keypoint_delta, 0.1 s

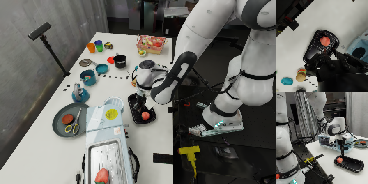R 22 725 459, -4 100 -3, -70 -5 -71, 38. Camera 823, 0 78 63, 100 0 0

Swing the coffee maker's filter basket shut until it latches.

R495484530451497447511495496
